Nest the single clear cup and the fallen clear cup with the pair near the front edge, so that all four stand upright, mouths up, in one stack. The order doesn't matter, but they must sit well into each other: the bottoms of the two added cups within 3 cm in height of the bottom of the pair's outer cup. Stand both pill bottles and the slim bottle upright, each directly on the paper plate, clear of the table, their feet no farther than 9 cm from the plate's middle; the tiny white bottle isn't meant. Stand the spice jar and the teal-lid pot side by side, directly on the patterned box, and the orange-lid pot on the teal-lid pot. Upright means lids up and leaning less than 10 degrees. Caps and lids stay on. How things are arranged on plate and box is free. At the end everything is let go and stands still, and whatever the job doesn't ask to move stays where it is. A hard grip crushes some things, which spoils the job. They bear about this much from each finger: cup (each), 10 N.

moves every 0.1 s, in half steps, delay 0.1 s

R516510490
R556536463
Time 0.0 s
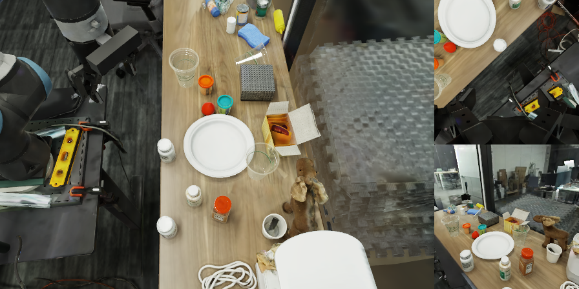C563 R444626347503600501438502422085

R609576423
R660628378500500503500
R638616393
R656656365
R657690345498500504500
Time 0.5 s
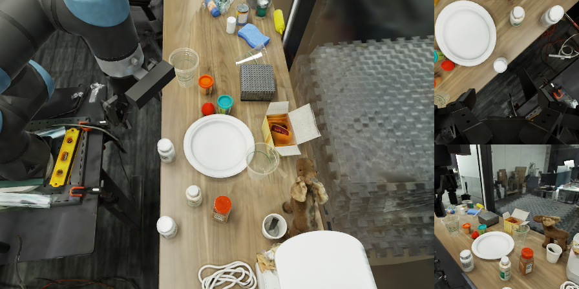C563 R460637336502600501438502422085

R623660374
R616680364
R596678372
R576656392
R550616422
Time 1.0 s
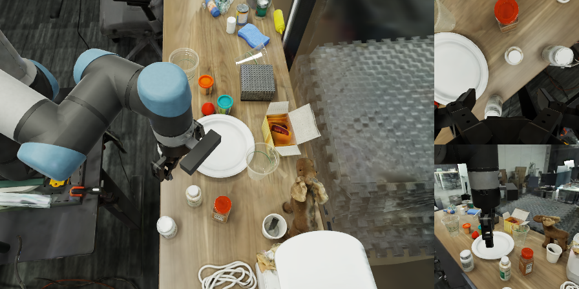C563 R480662316501600500438501422085

R528574451
R513542473
R505522487
R502512493
R500506497
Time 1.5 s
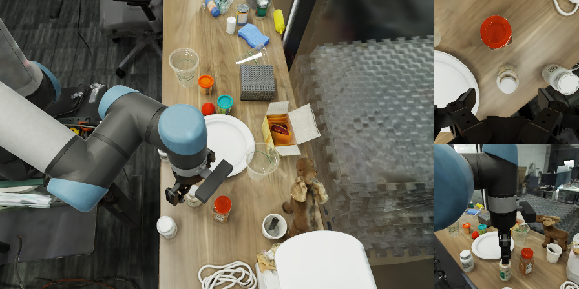C563 R485674308501600500438501422085

hold
hold
hold
R499498501
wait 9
R501534501
R500594500
R499624501
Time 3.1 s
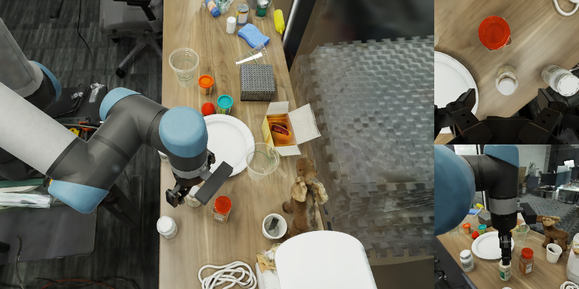C563 R485675308501600500438500422085

R499612501
R497582503
R497548503
R499528501
R499516501
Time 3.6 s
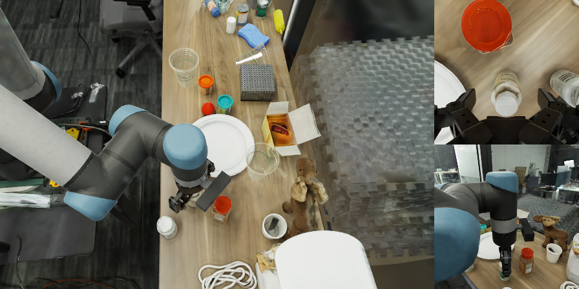C563 R485688308501600500438500422085

R499510501
hold
hold
hold
R500496500
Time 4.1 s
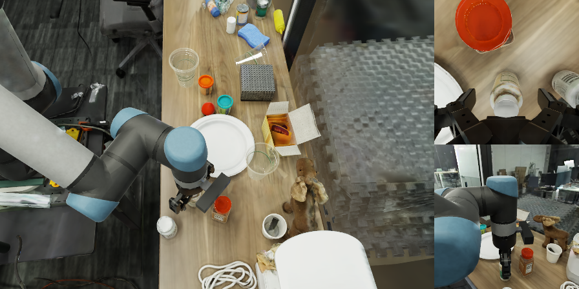C563 R484690308500600500438500422085

R500496500
R500496500
R501496499
R501494499
R501494499
R501496499
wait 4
R501500499499500501460
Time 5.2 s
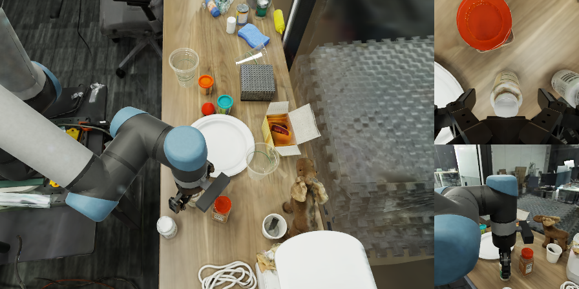C563 R484690308501600500438500422085

R501500499499500501460
R500500500500500500460
hold
R499502501501500501460
R499502501501500501460
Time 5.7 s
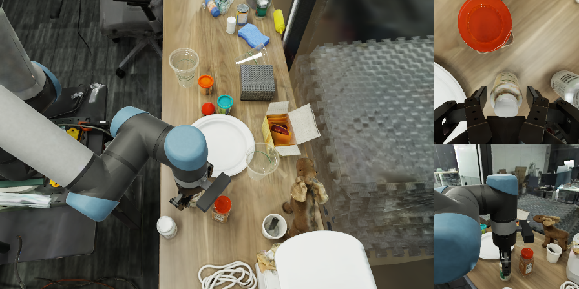C563 R485689308501600500438500421055

R499502501501500501460
R500502500501500501460
R500504500500500500460
R500504500500500500460
R500504500500500500460
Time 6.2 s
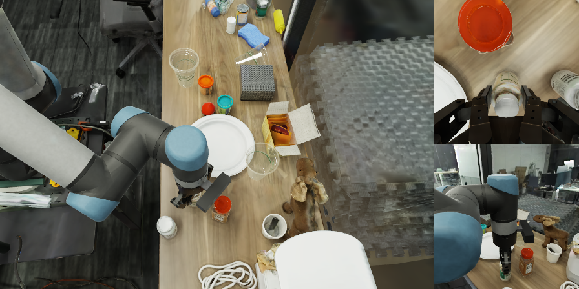C563 R485689308500600500438500421040

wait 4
R499468501
R499432501
R499396501
R500370500
R500392500
R500422500
